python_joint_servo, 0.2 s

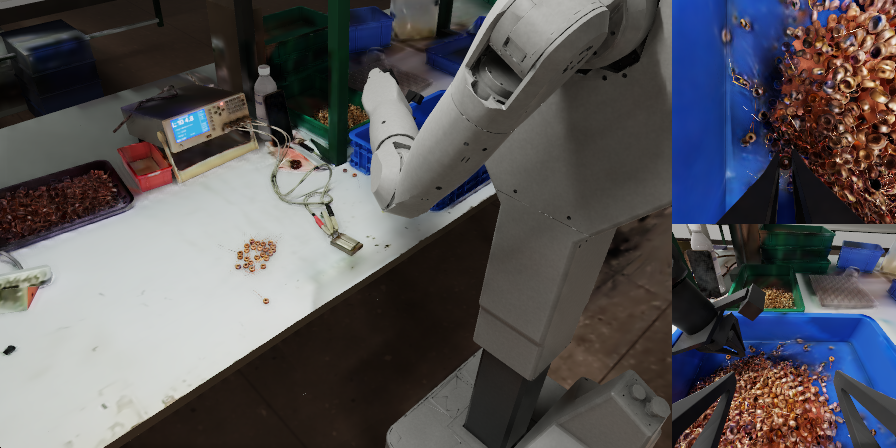R joints 31 -5 -3 125 -3 -27 0, 447 -260 175, 92 -2 -39, -1 -100 4, 89. L joints 28 1 -43 -70 -40 37 70, 557 -174 67, 1 -42 -91, -100 -2 0, 11. Camera -349 883 858, 58 -53 -62, -67 -74 0
right.servo_j([0.535, -0.080, -0.060, 2.176, -0.056, -0.475, -0.003])
right.gripper.move(0.089)
left.servo_j([0.482, 0.013, -0.757, -1.228, -0.700, 0.642, 1.223])
left.gripper.move(0.011)

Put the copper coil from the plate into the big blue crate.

right.servo_j([0.539, -0.081, -0.063, 2.171, -0.058, -0.466, -0.001])
left.servo_j([0.504, -0.038, -0.760, -1.125, -0.699, 0.606, 1.182])
left.gripper.move(0.000)
